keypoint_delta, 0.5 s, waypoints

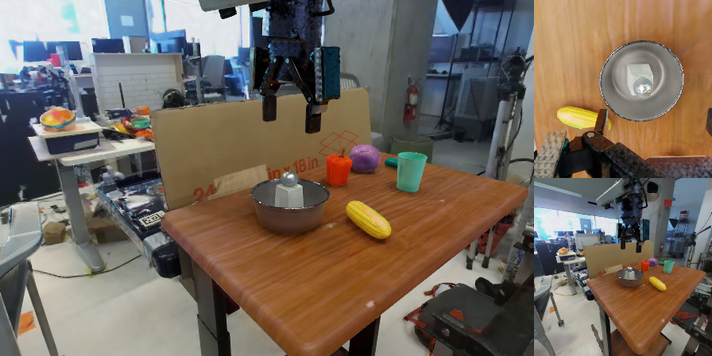R 31 94 453, -1 100 2, -61 -2 79, 88. Camera 242, 0 35 94, 100 1 0

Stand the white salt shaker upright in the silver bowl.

R499503500501496493503502495
